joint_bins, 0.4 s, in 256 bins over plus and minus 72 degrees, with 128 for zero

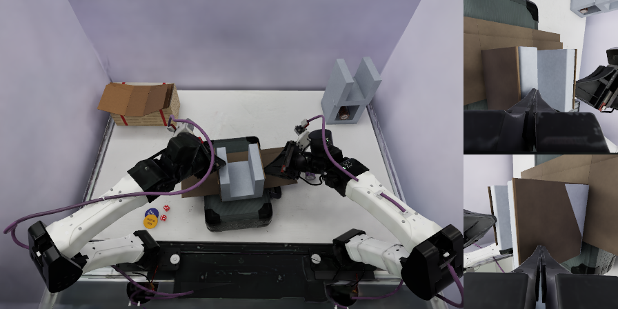R joints 27 60 44 -18 -28 53, 219 -70 209, 43 75 -50, 5 -57 -82, 0. L joints -46 58 54 -29 -9 -64, 226 68 242, 68 -48 -55, 7 -71 70, 0. Camera -203 21 949, 54 2 -84, 0 -100 -2

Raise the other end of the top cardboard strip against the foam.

127 128 128 128 127 128 0 128 128 128 128 128 128 0
